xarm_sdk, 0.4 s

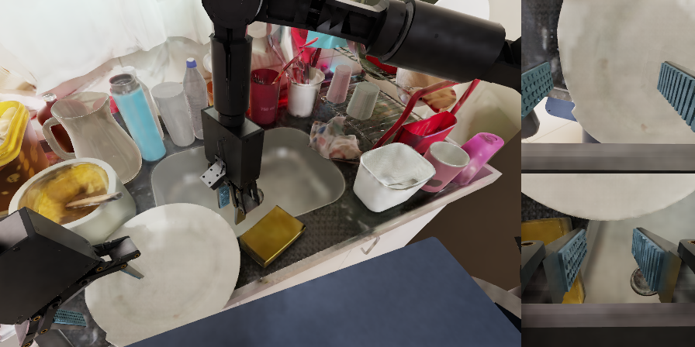R 378 -68 163, -3 7 -100, 91 41 0, 41. L 281 144 159, 7 -16 -99, 42 -89 17, 84. Base. Head -19 47. Camera 102 -22 573, 63 -24 -74, -32 -95 3
right.set_servo_cartesian([377.8, -68.2, 162.7, -179.8, -4.2, 114.4])
right.set_gripper_position(415)
left.set_servo_cartesian([281.0, 144.2, 158.6, 170.1, 0.0, 25.2])
left.set_gripper_position(850)
base.move(0.0, 0.0, 0.0)
head.move(-18.9, 47.0)

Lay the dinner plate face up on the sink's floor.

right.set_servo_cartesian([376.8, -67.9, 152.5, -179.8, -4.1, 114.8])
right.set_gripper_position(438)
left.set_servo_cartesian([280.5, 143.8, 149.0, 170.1, 0.0, 24.9])
head.move(-18.8, 46.9)
